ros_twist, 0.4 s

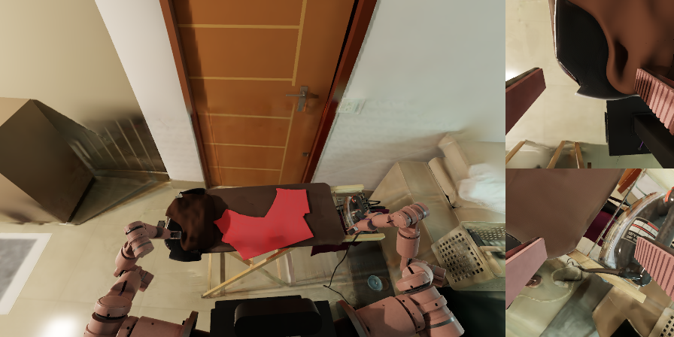R 399 -453 101, 40 7 -92, 54 -82 18, 81. L 388 402 116, 31 -3 -95, -7 -100 0, 81. Camera -58 46 1129, 62 -4 -78, -7 -100 -1

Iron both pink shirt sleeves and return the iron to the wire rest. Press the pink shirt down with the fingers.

right_twist: {linear: {x: 0.051, y: -0.124, z: 0.013}, angular: {x: 0.45, y: -0.62, z: -0.56}}
right_gripper: {position: 0.081}
left_twist: {linear: {x: 0.012, y: -0.241, z: 0.104}, angular: {x: -0.08, y: -0.27, z: -0.54}}
left_gripper: {position: 0.081}
